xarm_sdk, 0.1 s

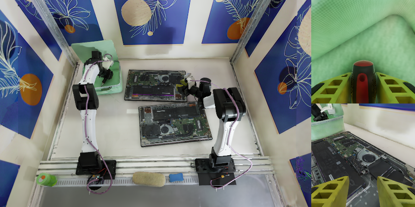R 475 -156 94, 67 70 -24, 72 -69 -1, 35. L 619 324 19, 44 -10 -89, -38 -92 -9, 28. Camera -164 -9 951, 50 0 -86, -2 -100 -1
right.set_servo_cartesian([474.9, -156.4, 93.5, -177.3, -76.0, 43.3])
right.set_gripper_position(321)
left.set_servo_cartesian([619.0, 324.2, 18.7, -174.3, -26.5, -24.7])
left.set_gripper_position(259)

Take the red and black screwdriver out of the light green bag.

right.set_gripper_position(315)
left.set_servo_cartesian([611.9, 326.1, 50.4, -172.8, -28.1, -25.0])
left.set_gripper_position(0)
